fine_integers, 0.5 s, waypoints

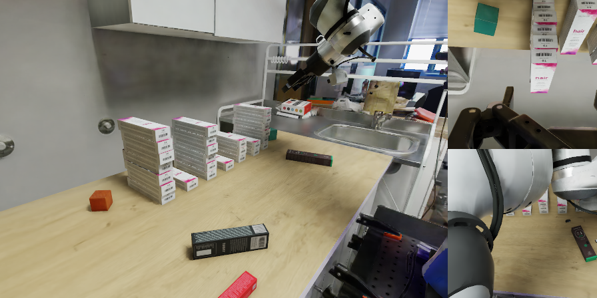R 572 -298 257, 71 3 -71, -4 100 1, 88. Camera 135 569 365, 62 -70 -35, -75 -66 2
57184,-29839,25691,-398,23553,237,8799

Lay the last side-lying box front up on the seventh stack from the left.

56153,-29001,25483,-516,23581,290,8840
